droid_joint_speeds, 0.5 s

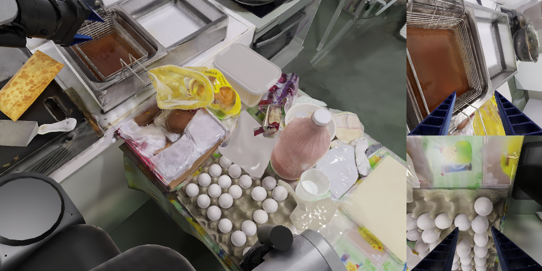R joints -53 -37 45 -125 -56 103 80, 295 -52 102, 12 8 -99, -99 2 -12, 55. L joints 115 85 95 -93 -39 -26 -129, 351 653 338, 71 26 -66, 71 -27 65, 64. Camera 153 -3 821, 33 35 -88, 73 -69 0

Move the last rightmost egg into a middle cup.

[-0.08, -0.19, 0.12, -0.05, -0.18, -0.18, 0.09, 0.48, 0.00, 0.00, 0.00, 0.00, 0.00, 0.00, 0.00, 0.38]
